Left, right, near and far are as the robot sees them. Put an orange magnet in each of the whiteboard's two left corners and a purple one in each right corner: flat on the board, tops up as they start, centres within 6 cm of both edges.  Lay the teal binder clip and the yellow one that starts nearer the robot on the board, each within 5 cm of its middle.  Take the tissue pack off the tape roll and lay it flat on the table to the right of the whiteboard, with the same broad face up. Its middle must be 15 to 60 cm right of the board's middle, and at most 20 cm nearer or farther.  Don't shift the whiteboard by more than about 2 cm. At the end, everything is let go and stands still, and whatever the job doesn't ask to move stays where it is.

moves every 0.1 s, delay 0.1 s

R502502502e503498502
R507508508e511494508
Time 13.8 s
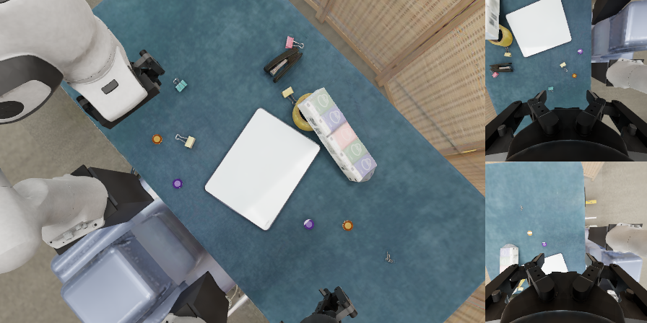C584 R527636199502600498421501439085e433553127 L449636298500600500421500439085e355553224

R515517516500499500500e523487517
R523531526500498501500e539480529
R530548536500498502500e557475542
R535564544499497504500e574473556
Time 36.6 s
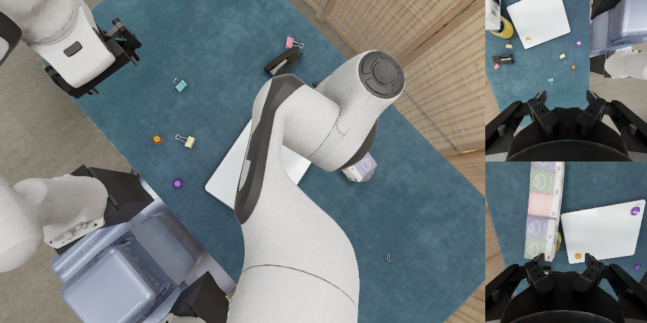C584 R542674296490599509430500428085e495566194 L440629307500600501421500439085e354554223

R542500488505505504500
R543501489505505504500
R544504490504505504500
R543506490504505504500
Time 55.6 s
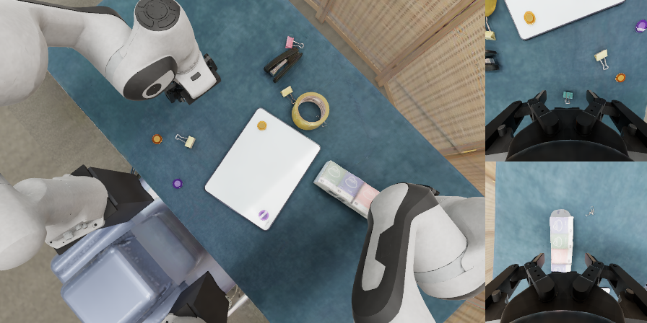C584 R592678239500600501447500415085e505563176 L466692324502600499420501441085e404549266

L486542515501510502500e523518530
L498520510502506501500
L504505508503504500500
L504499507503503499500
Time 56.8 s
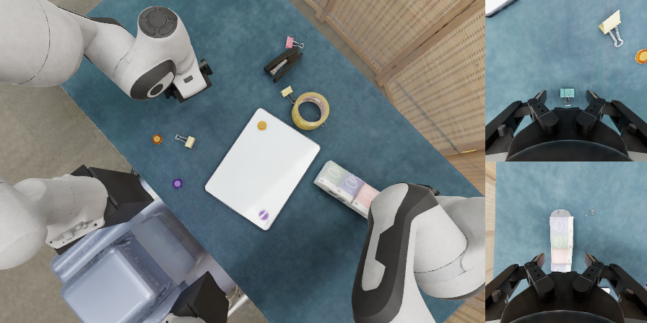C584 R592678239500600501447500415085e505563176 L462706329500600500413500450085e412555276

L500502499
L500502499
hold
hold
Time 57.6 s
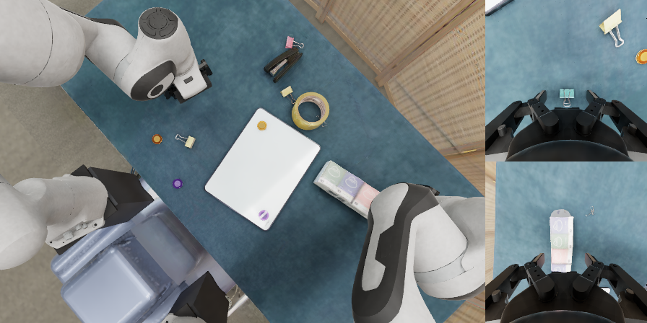C584 R592678239500600501447500415085e505563176 L461706329500600499414500449085e412555277

L500500500500500500460
L500500500500500500460
L500500500500500500460
L500500500500500500460
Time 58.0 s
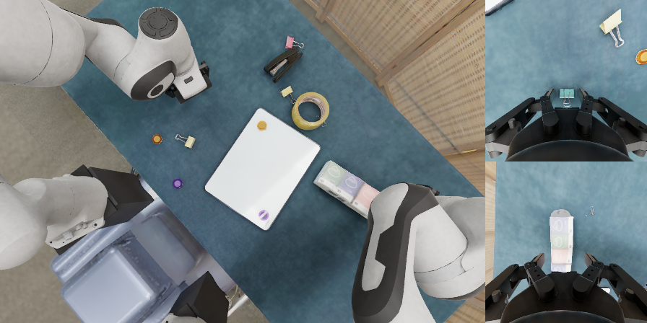C584 R592678239500600501447500415085e505563176 L461706329500600499414500449048e412555277

L500500500500500500460
L500500500500500500470
L500500500500500500471
L500500500500500500471
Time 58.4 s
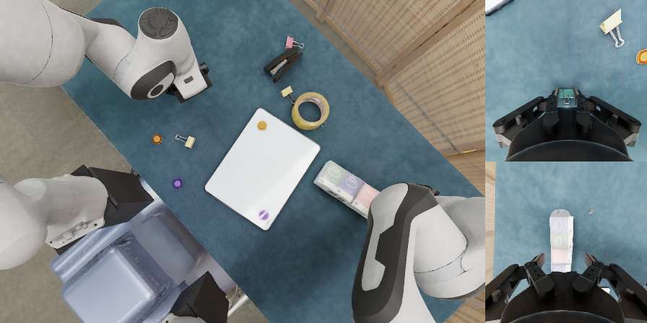C584 R592678239500600501447500415085e505563176 L462706329500600500414500449029e412555277

L506489494
L512477489
L521472480500498500490
L527468473500497500490
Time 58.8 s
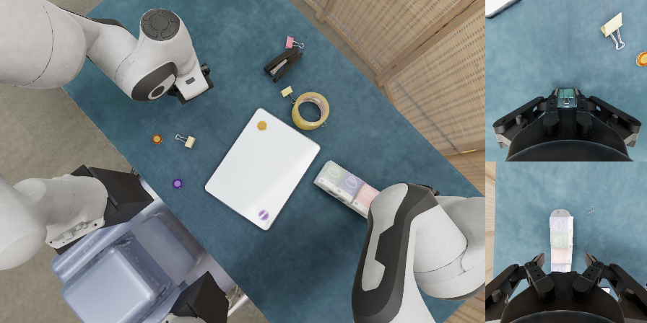C584 R592678239500600501447500415085e505563176 L463705328500600500414500449029e412555276

L531471467500496500490
L533477465499496500490
L532485464499496501490
L531490465499496501490
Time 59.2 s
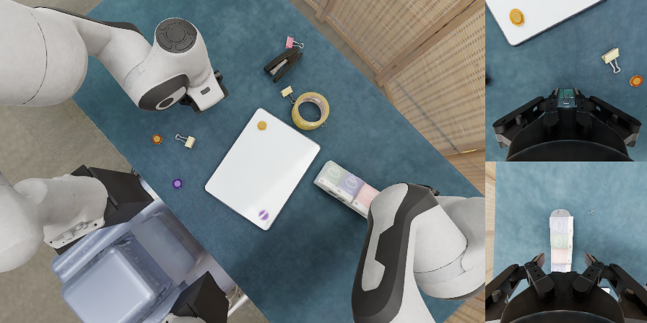C584 R592678239500600501447500415085e505563176 L473699319501600501416501445029e412553270

L532492466499496501490
L532493467499496501490
L533494468499496501490
L534495468499496502490
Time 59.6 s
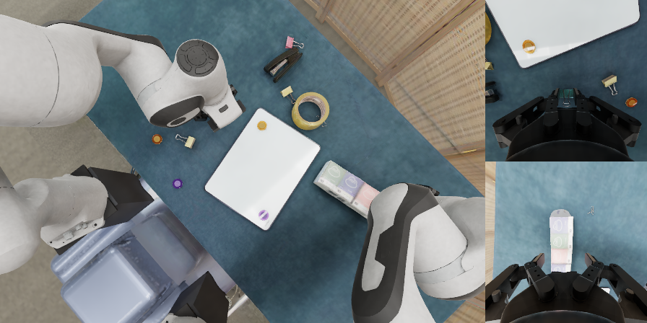C584 R592678239500600501447500415085e505563176 L483698308501600501419502442029e414553267

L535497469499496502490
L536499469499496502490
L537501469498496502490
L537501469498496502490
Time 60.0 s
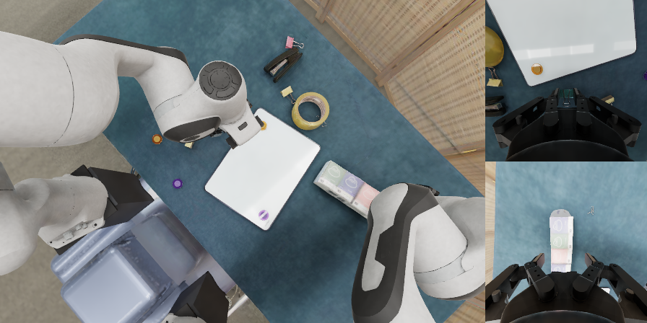C584 R592678239500600501447500415085e505563176 L493697298501600501421502438029e417553264

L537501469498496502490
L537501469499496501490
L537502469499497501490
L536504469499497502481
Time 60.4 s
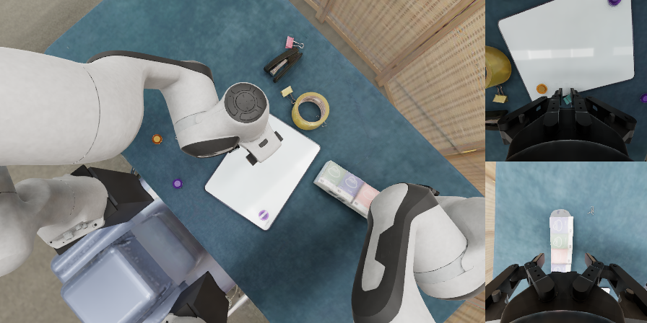C584 R592678239500600501447500415085e505563176 L503697288502600501424502435014e422555262

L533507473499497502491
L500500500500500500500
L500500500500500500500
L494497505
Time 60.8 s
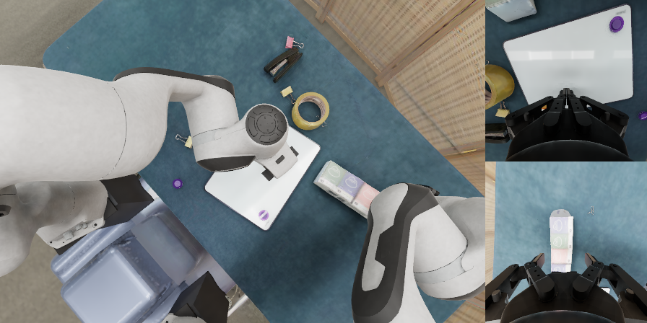C584 R592678239500600501447500415085e505563176 L510699281502600501426502433001e426557261

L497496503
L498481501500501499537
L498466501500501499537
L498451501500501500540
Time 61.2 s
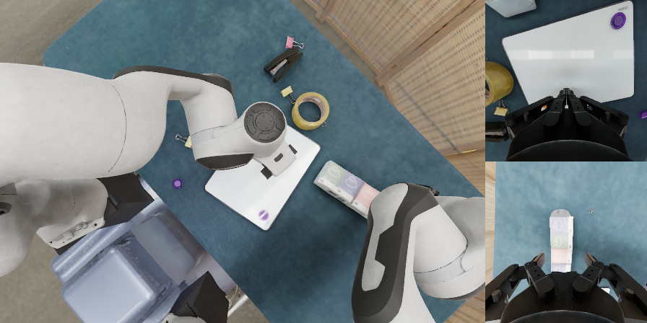C584 R592678239500600501447500415085e505563176 L510698282502600501426502433015e425556261

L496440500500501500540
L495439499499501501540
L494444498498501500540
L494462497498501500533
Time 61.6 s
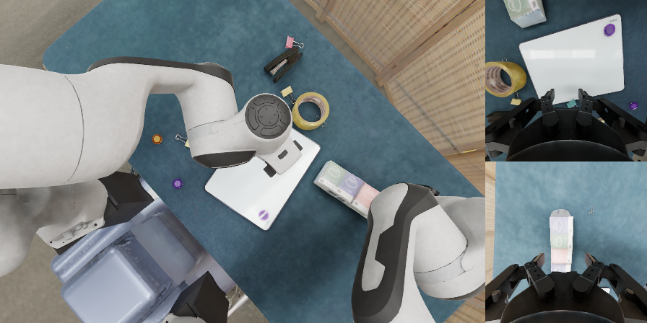C584 R592678239500600501447500415085e505563176 L511684283502600503426504433065e418553258

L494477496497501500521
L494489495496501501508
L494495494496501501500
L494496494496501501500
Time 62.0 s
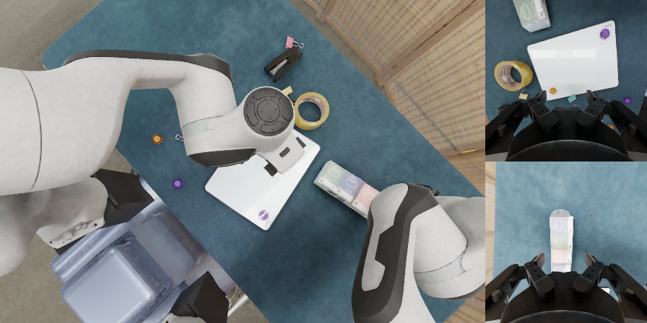C584 R592678239500600501447500415085e505563176 L511679284503600504426505433085e414551257

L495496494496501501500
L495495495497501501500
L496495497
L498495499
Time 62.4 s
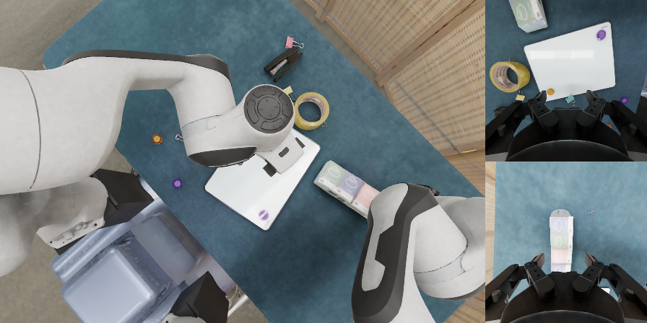C584 R592678239500600501447500415085e505563176 L510679282501600501426502433085e414550257

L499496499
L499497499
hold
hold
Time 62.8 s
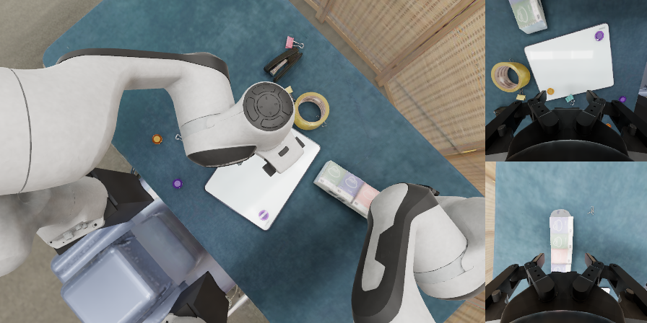C584 R592678239500600501447500415085e505563176 L510678282502600501425502433085e413550256

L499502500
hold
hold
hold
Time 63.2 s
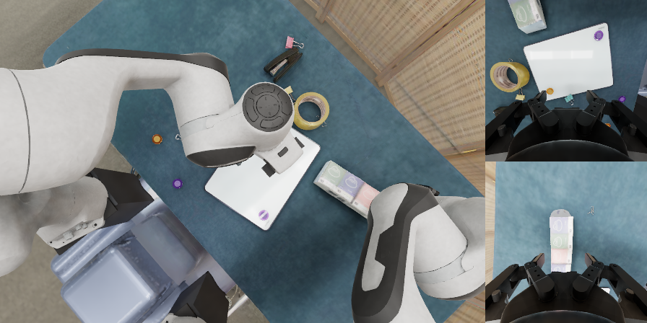C584 R592678239500600501447500415085e505563176 L509678282501600501425502433085e413550256

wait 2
L499507503500496499500e503501502
L492523511499486500500e510505507
L483545521498472500500e519510513
L472566530498459500500e529516520
L465579535499453501500e536521524
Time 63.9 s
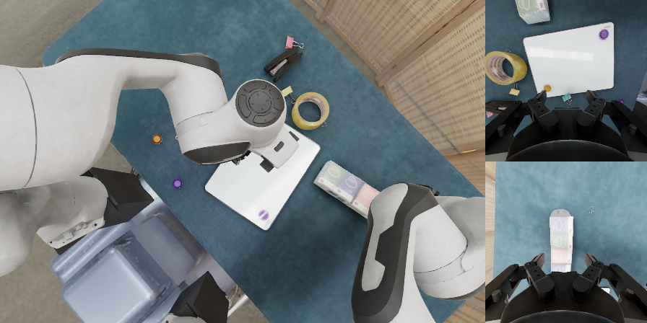C584 R592678239500600501447500415085e505563176 L506683285501600500436501423085e414551258

L464578532500455502500e538523524
L473561523500465502500e532520519
L488537513500479501500e522515512
L500518505500489500500
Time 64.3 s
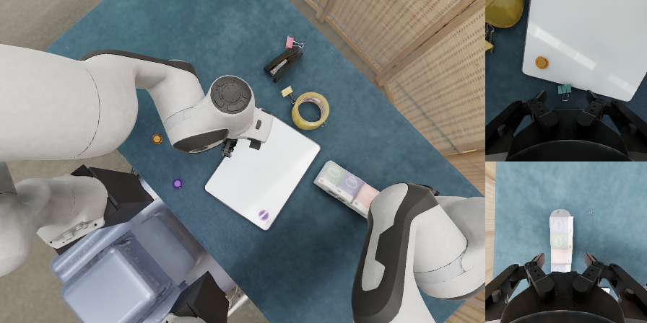C584 R592678239500600501447500415085e505563176 L494703294499600499471499404085e421555263

L506506502501494499500
L508502502501496499500
L507502501501497499500
L507502501
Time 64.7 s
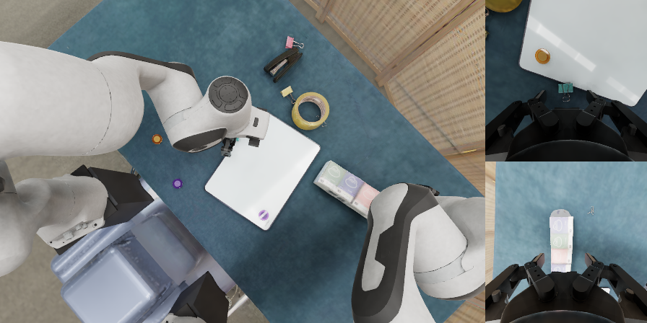C584 R592678239500600501447500415085e505563176 L493705295499600499477499403085e423556264

L506502501
L505502501
L504503500
L503504500
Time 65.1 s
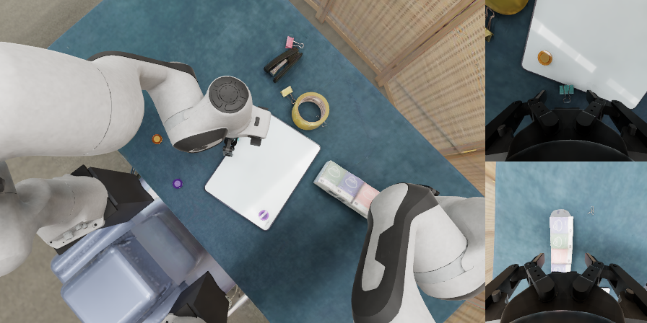C584 R592678239500600501447500415085e505563176 L494704295500600500479500402085e424556264

L501504501
L500504502
L500502502
hold
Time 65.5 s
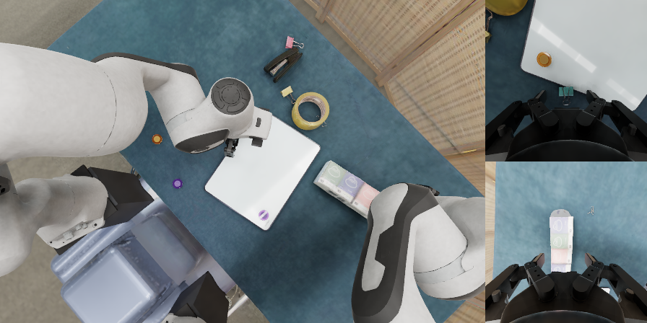C584 R592678239500600501447500415085e505563176 L494705294500600500479500402085e424557264

hold
hold
hold
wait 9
L499500500500501500460
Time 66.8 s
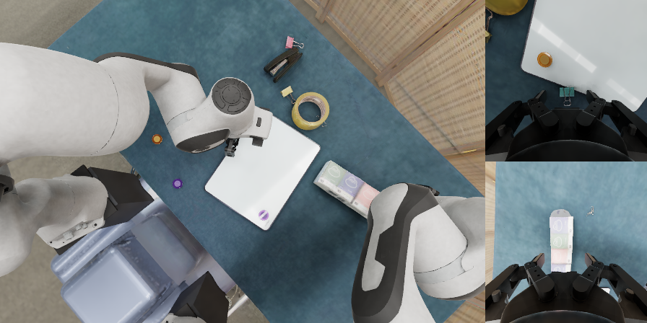C584 R592678239500600501447500415085e505563176 L495706295500600500479500402085e425557264

L499500500500500500460
L499500500500500500460
L499500500500500500460
L499500500500500500460
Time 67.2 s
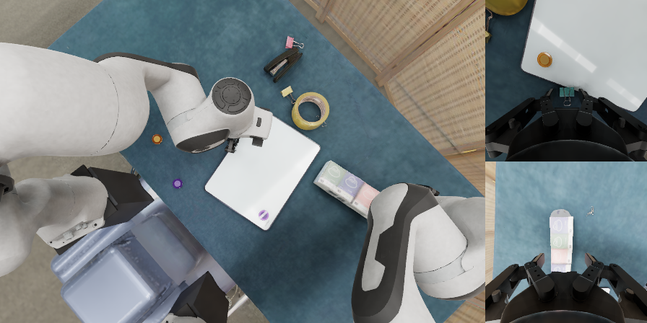C584 R592678239500600501447500415085e505563176 L495706295500600500479500402048e425557264

L499500500500500500460
L498500500500500500470
L498501500500500500470
L498501500500500500470
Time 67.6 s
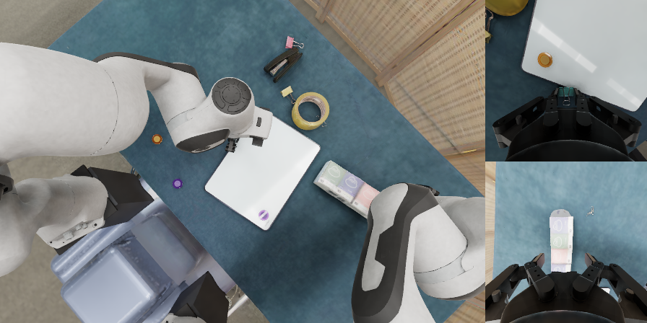C584 R592678239500600501447500415085e505563176 L495706295500600500479500402030e425557264

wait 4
L502493497
L504486494500499500490
L511485485500496500490
L517485477500493500490
L521488469500490501490
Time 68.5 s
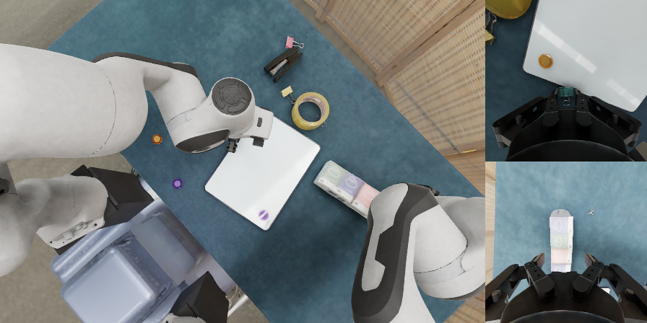C584 R592678239500600501447500415085e505563176 L496704294501600500480501402030e424557264

L524491466499489501490
L525494467499489501490
L525495472499489501490
L521497479499491502490
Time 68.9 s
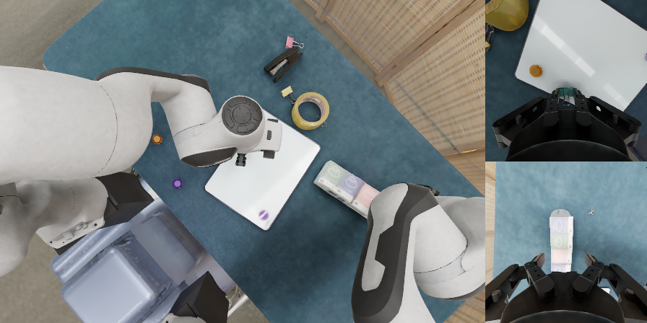C584 R592678239500600501447500415085e505563176 L501702284502600501489501401030e425556260

L519499483499492502490
L517501485499493502490
L516503487499494502490
L515505488499494502490
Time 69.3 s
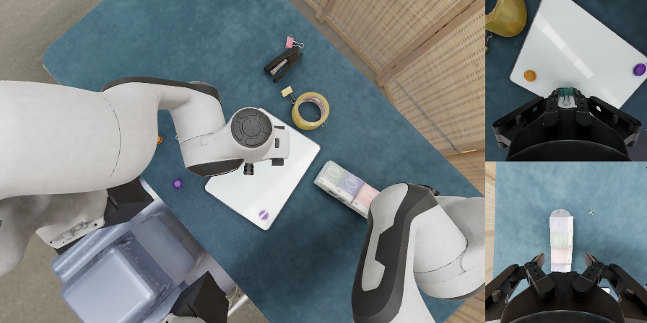C584 R592678239500600501447500415085e505563176 L505701279502600501496501400030e425556258

L513505491499496502490
L513507492499497502490
L513508492499497502490
L513509491499497502490
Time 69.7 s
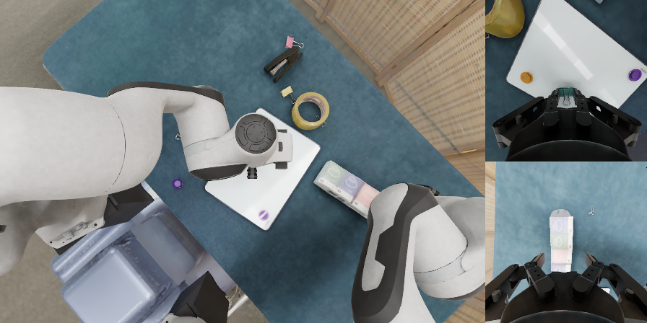C584 R592678239500600501447500415085e505563176 L507701277501600501499501400030e427557257

L512509492
L511508494
L510508496
L510506497
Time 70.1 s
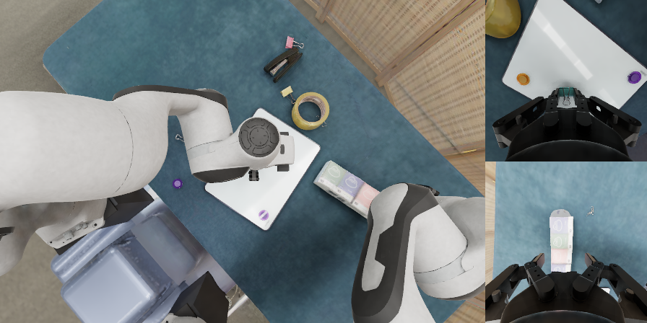C584 R592678239500600501447500415085e505563176 L507702276501600500500500400030e428558257

L509505497
L509504497
L509504497
L509504497
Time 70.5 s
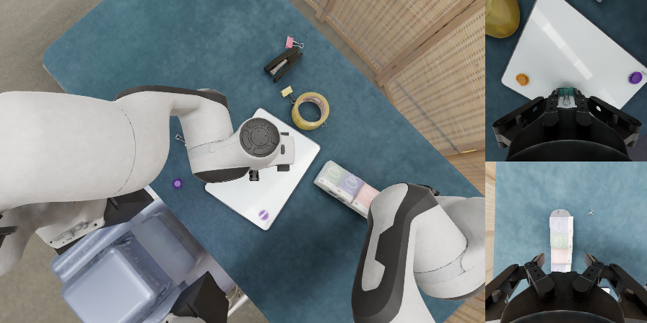C584 R592678239500600501447500415085e505563176 L507703276501600500500500400030e428558257

L508504497
L506503497
L503502498
hold
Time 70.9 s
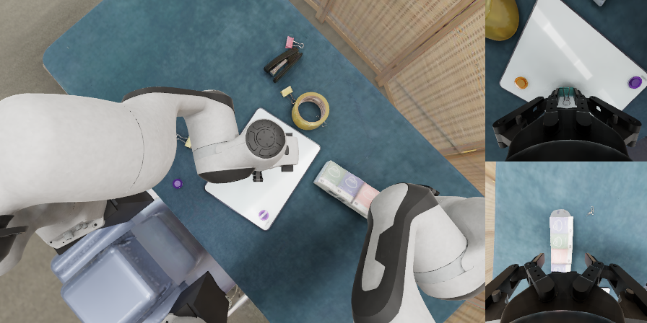C584 R592678239500600501447500415085e505563176 L510704275500600500501500400030e430559257

hold
L498498499
L498498499
L498498499
L498498499
L498498499
L498498499
L498498499
L498498500
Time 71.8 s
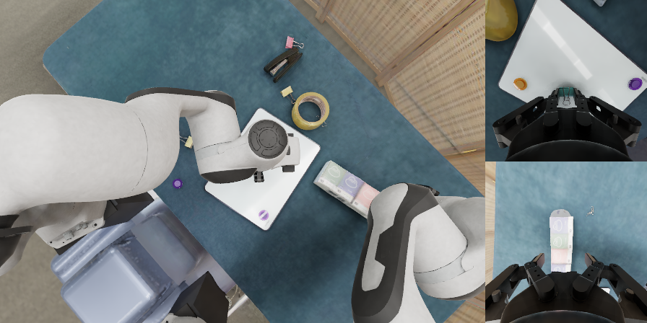C584 R592678239500600501447500415085e505563176 L510704275500600500501500400030e431560257

L498498500
L498498500
L498498500
L498498500
L498498500
L498499500
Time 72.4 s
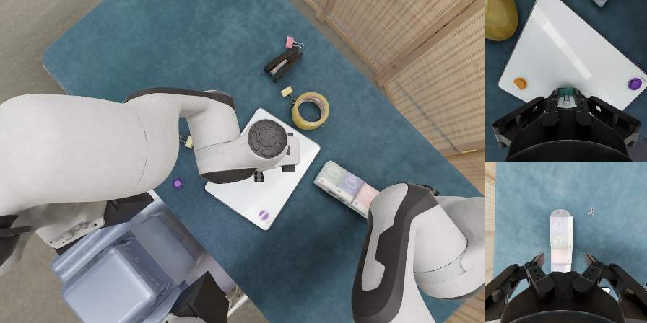C584 R592678239500600501447500415085e505563176 L510704275500600500502500400030e430559257

hold
hold
hold
hold
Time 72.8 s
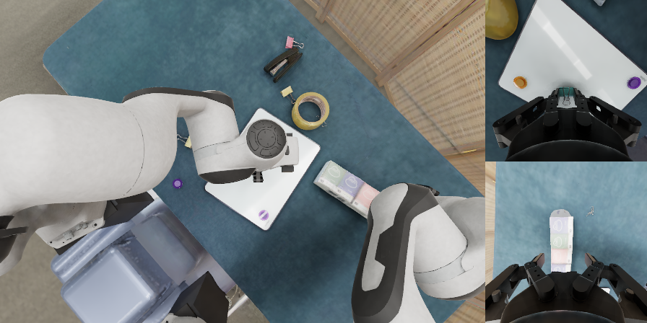C584 R592678239500600501447500415085e505563176 L509704275500600500502500400029e430559257

hold
L501500500500501500525
L501500500500501500525
L501499500500501500525
L501497500500501500518
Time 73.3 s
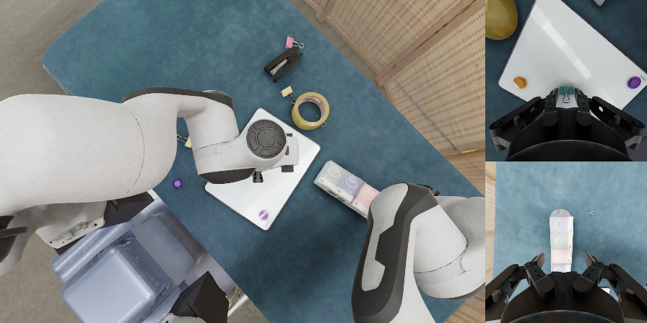C584 R592678239500600501447500415085e505563176 L509704275500600500501500400043e430559257

L501482500500500500536
L501467500500500500531
L501455500500500500530
L501448500500500500517
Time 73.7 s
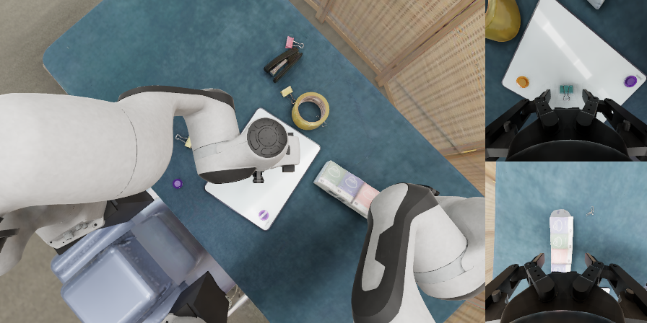C584 R592678239500600501447500415085e505563176 L509700275499600500501500400074e427557257

L500461500500500499505
L499478500
L498494500
L497504500
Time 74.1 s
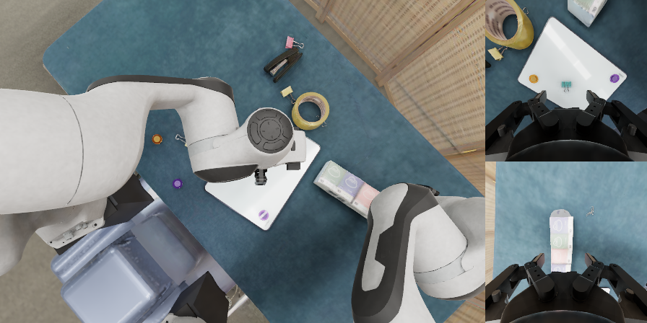C584 R592678239500600501447500415085e505563176 L510687275501600500501500400085e420553255

L498506500
L500505501
L502503501
L503503501
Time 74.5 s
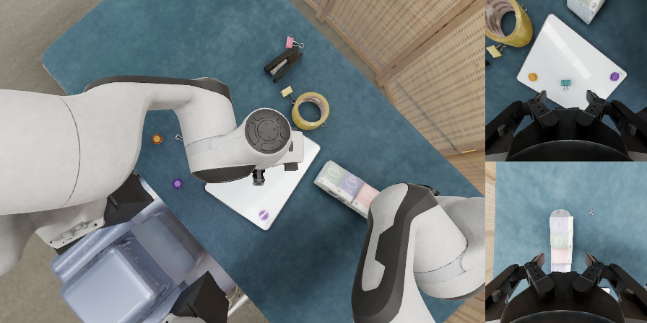C584 R592678239500600501447500415085e505563176 L509688275500600500501500400085e419553255

L503503501
L503503501
L503502501
L503502501
L504501501
L503500501
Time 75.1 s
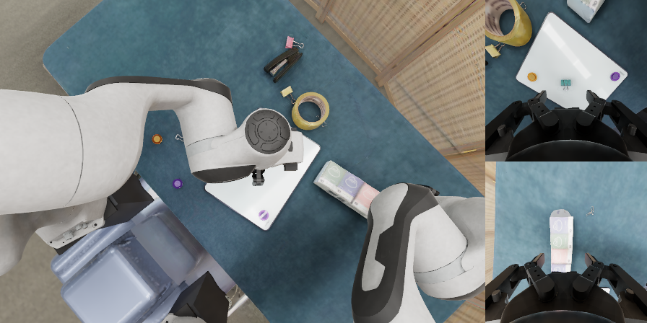C584 R592678239500600501447500415085e505563176 L509689275500600500501500400085e420553255

L503499501
L502499501
hold
hold
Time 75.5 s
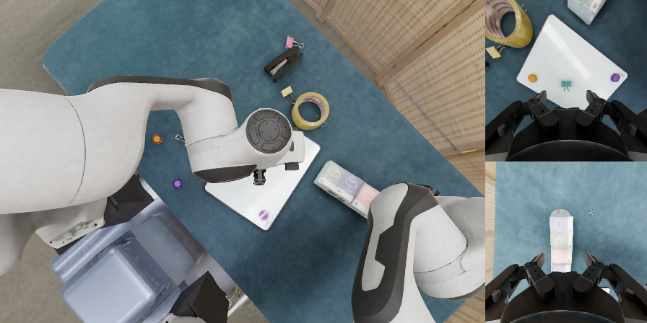C584 R592678239500600501447500415085e505563176 L510689275500600500501500400085e420553255

hold
hold
L494503503500501501500e499500501
L481509511500505501500e496498503
L461519521500510501500e491496506
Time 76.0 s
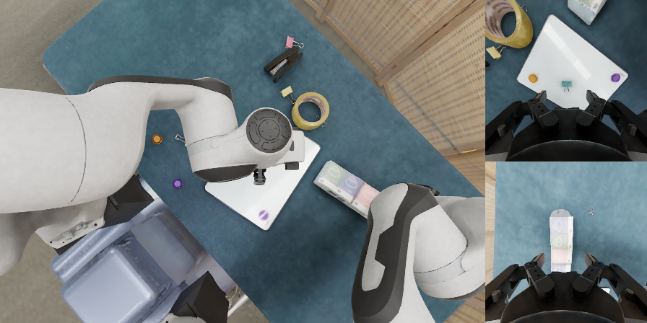C584 R592678239500600501447500415085e505563176 L509689276500600500499500400085e420553256

L437528529500515500500e484494509
L416534532500518500500e478491510
L401534529500520500500e472489509
L395528520501521499500e467487506
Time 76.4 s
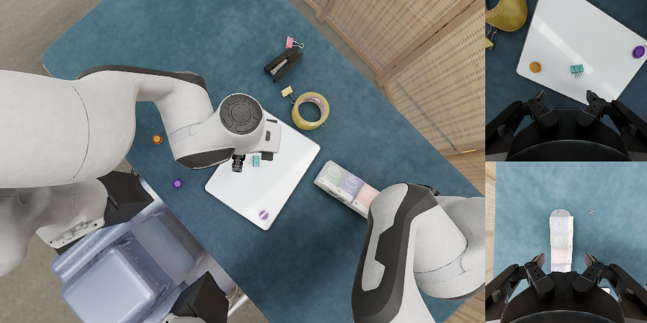C584 R592678239500600501447500415085e505563176 L491700287499600499482499402085e418553259

L400519509501520499500e464486501
L414509500501517498500e465486497
L438500495501513498500e469487493
L464493493501508498500e475489491
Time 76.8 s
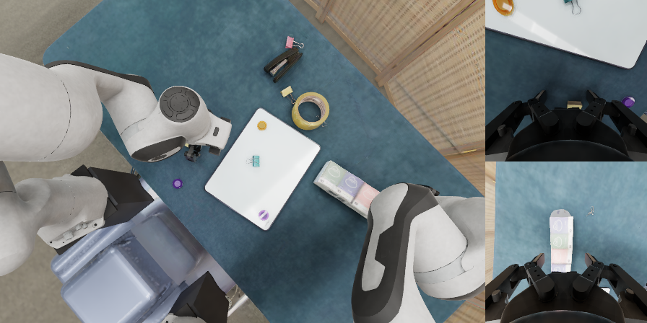C584 R592678239500600501447500415085e505563176 L465709291499600499464499407085e414552263

L483490493501504498500
L493490493
L496491494
L495492494
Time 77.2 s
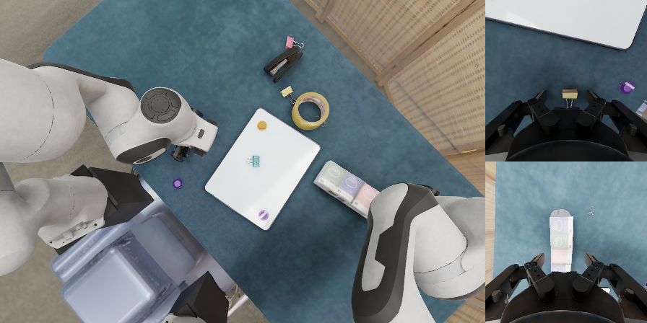C584 R592678239500600501447500415085e505563176 L462708291499600499462499408085e411550262

L495493494
L495493494
L496494495
L498496497
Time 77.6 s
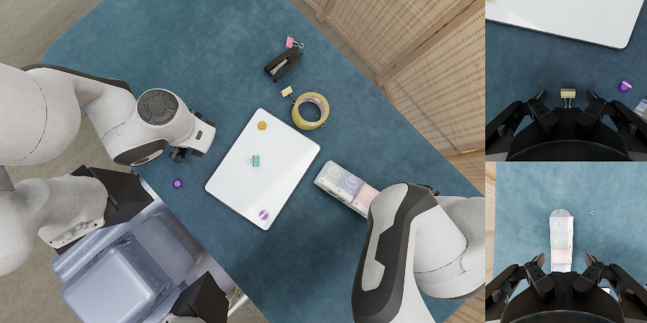C584 R592678239500600501447500415085e505563176 L461707290500600500461500408085e410550261

L499498499
hold
L501502500
L502503500
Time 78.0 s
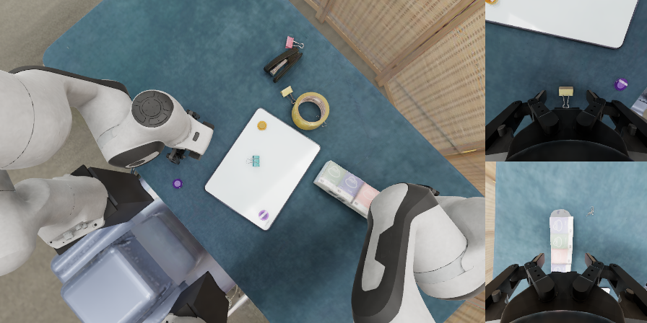C584 R592678239500600501447500415085e505563176 L461706289501600500461500408085e408549260

L502503500
L502503500
L502503500
L502503500
L502503500
L502503500
L501503501
L501503501
L502502501
L502501501
L502500501
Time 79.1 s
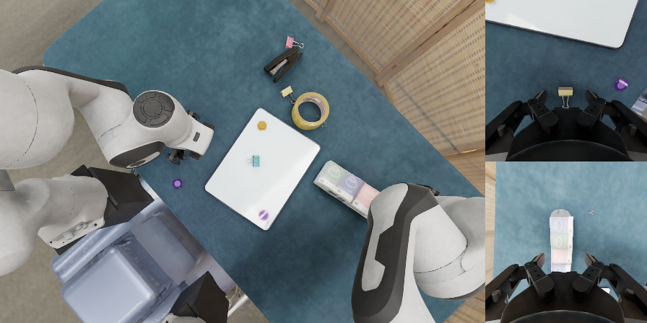C584 R592678239500600501447500415085e505563176 L461706289500600500461500408085e408549260

hold
hold
hold
hold
L499500500500500500460
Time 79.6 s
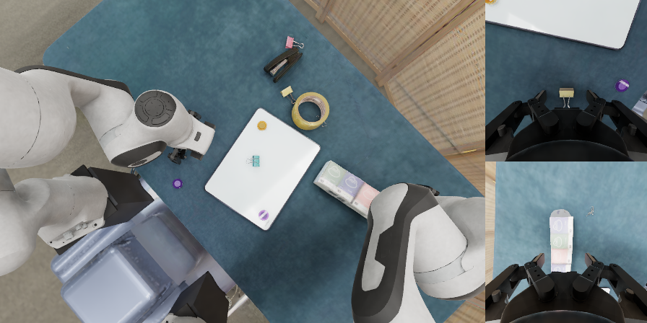C584 R592678239500600501447500415085e505563176 L461706289500600500461500408085e409549260

L499500500500500500460
L499500500500500500460
L499500500500500500460
L499500500500500500460
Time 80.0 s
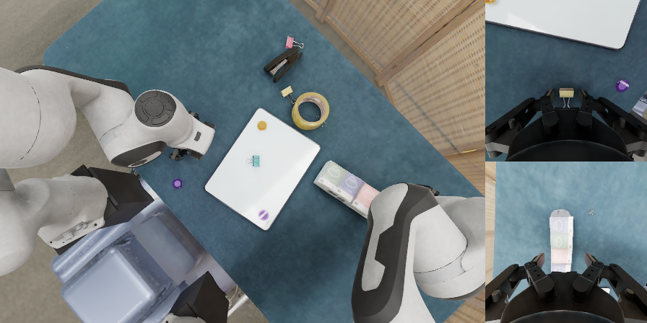C584 R592678239500600501447500415085e505563176 L461706289500600500461500408043e409549260

L499500500500500500460
L499500500500500500470
L499500500500500501471
L499500500500500501471
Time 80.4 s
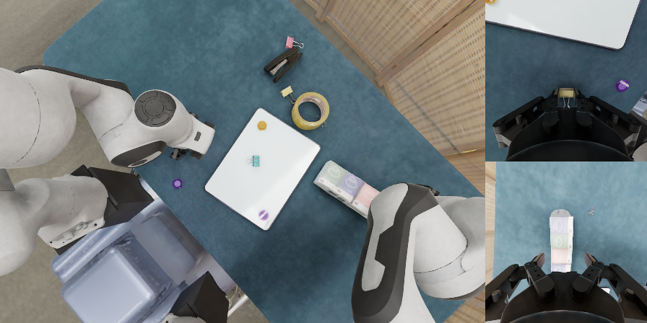C584 R592678239500600501447500415085e505563176 L461706289500600500461500408029e409549260

L499486500500503501490
L500471499500506501490
L508459497500513500490
L516450495501518499490
L527453490501521499490
